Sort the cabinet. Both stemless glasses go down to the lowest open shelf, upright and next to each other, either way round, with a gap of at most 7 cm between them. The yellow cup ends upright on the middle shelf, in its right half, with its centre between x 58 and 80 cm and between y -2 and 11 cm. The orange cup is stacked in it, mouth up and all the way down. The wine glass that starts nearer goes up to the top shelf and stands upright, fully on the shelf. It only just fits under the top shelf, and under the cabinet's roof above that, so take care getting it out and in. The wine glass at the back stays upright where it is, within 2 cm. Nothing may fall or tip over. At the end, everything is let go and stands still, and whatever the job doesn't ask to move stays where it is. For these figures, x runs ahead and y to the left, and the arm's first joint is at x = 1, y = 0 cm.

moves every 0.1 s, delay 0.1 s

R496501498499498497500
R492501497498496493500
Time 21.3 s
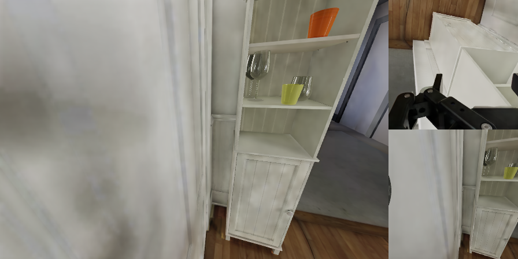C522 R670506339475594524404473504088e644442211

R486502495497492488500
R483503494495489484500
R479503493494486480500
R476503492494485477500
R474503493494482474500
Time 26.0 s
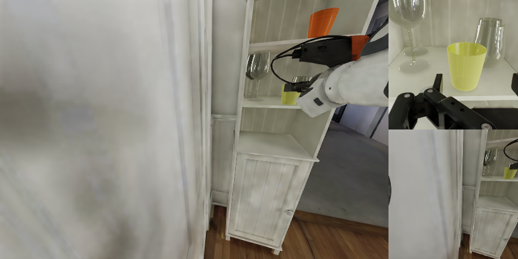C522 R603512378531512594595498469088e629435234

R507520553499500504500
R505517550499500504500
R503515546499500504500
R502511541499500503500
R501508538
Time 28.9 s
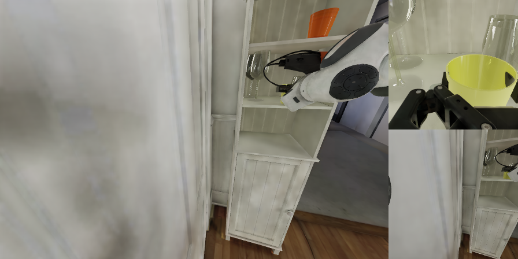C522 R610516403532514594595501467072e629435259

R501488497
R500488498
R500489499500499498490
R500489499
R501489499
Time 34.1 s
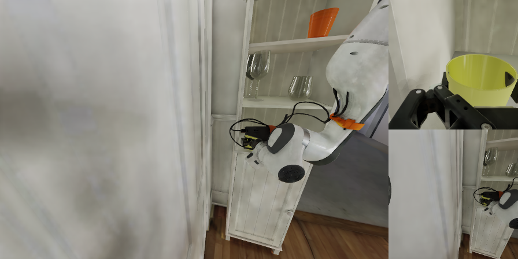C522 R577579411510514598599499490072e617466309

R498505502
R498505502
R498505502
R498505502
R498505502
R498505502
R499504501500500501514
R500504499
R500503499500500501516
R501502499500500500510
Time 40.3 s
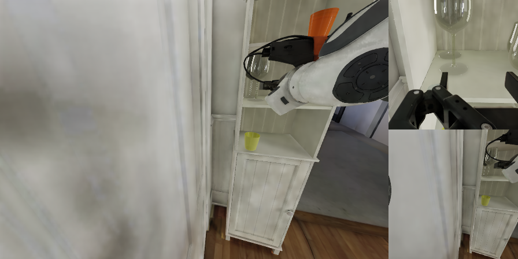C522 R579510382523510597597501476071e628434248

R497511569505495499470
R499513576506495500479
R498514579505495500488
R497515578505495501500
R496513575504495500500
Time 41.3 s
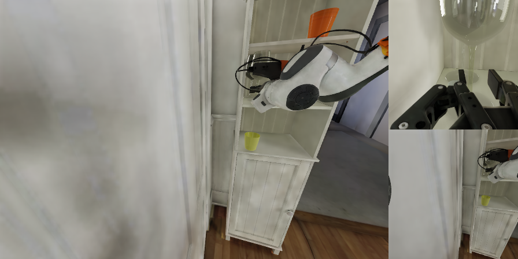C522 R584515423516501599599499484035e625442281

R498502538
R497502528
R498502516501499499500
R499500507
R499500505
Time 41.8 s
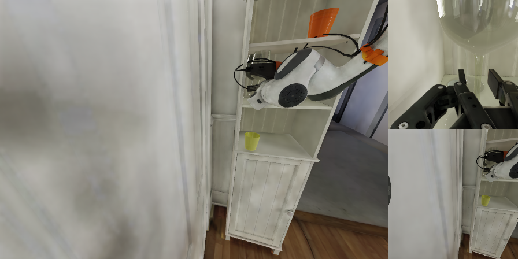C522 R585515431516501599599501484035e625445287

R499500504
R499500504
R499500504
R499500504
R499500504
R499500504
R500500504
R500501504
R499502503
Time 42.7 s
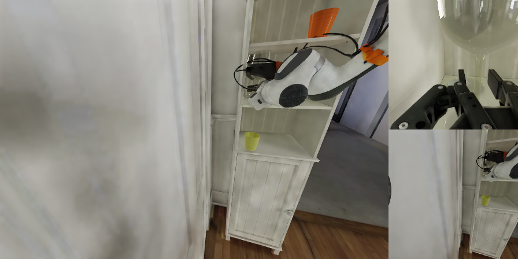C522 R585514432515500599599499485035e626445287

R498501502
R498500502
hold
hold
hold
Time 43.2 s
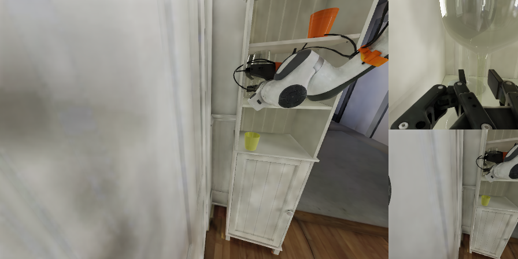C522 R584515433515500599599499485035e626445288

hold
hold
R501500499500501500464
R500500499500501500464
R500500499500501500468
R500501499500501500477
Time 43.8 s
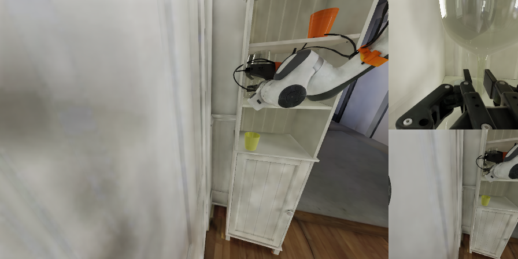C522 R584514433515500599599499485018e626445288

R501501499500501501486
R501501499500500501491
R501501499500500501491
R501501499500500501491
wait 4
R502499493500501501491
R504497486501502502491
R503497475
R501497465
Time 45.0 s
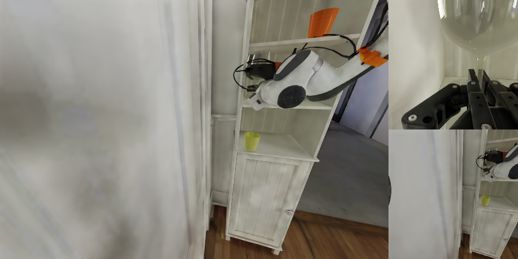C522 R585514432516499599599500484009e626445287

R498497457
R498497452
R498497450
R499497450
R500496451
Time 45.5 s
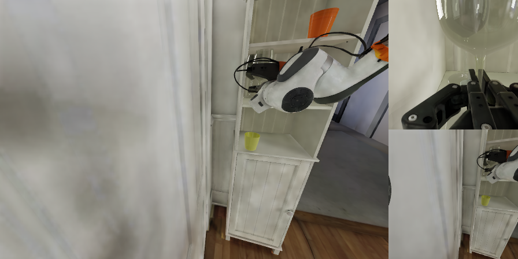C522 R582514421517499599599501483009e625442281

R500496451
R500496452
R500496452
R500496452
R500496452
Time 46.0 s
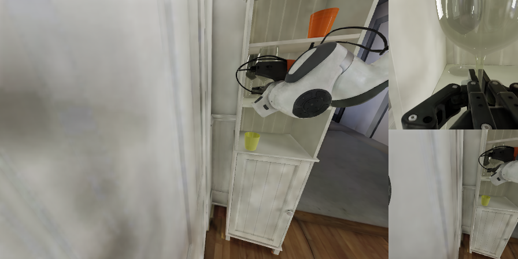C522 R580514408517499599599501483009e625438272

R500496452500500499491
R500495453
R500495453
R500495453500500498491
R499492453
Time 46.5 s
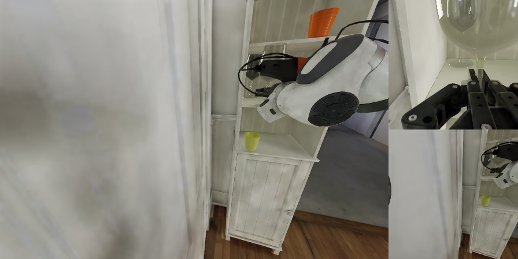C522 R577515394517499599599500483009e625436262

R499489452499499499491
R500472466
R502454480
R505430490503500498491
R507415494504500498491
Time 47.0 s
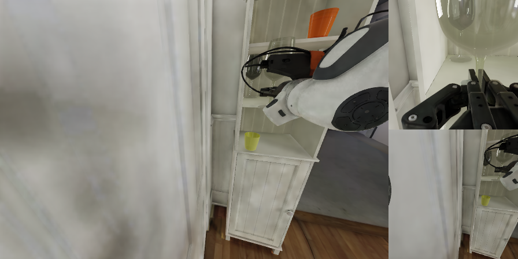C522 R576512383516501599599500484009e627434251

R507402495505499498491
R506396495505499498491
R506393495506499498491
R505394494506499498491
R504404495505499499491
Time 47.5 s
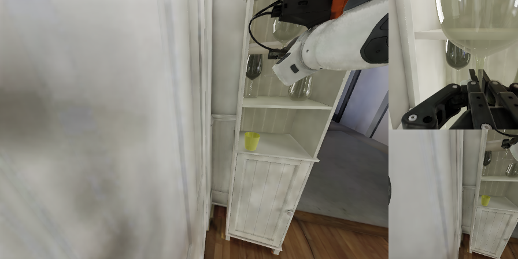C522 R578476383517492598599500483009e633435234

R503415495504499499491
R502435497503498498491
R501452498502498498491
R500471498502499498491
R499483498
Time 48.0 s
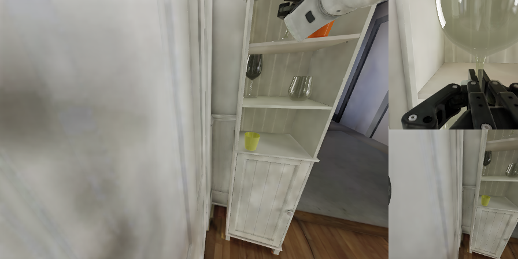C522 R579455382516487598599501484009e636436227

R498488498
R499489498
R499489499
R499489499
R499489498
R499489498
R499491499
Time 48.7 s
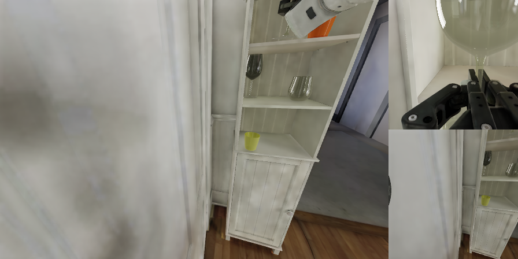C522 R579453382516487598599500484009e637436226

R500494499
R501498500
hold
R502502501
R501502501
